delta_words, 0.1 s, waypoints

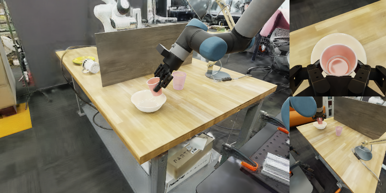R 38 337 684, -56 82 -9, -15 0 99, 53. Camera 441, -1 49 87, 100 2 0

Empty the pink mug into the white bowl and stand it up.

R left 1 up 5 tipaway 3 tipright 20 close 40
